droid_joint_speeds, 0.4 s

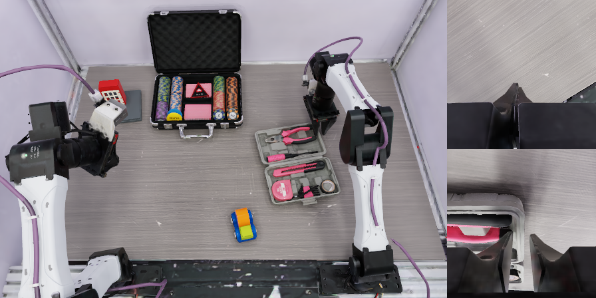R joints 6 145 131 -79 0 -3, 439 -258 33, -5 0 -100, 17 -99 -1, 19. L joints 9 61 77 -73 27 34, 221 282 270, 56 -36 -75, -54 -84 0, 0. Camera -156 19 971, 49 2 -87, 0 -100 -2

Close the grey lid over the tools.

[0.00, -0.01, -0.01, 0.00, 0.00, 0.00, 0.78, -0.95, 0.45, 0.08, 0.51, -0.33, -0.45, 1.00]
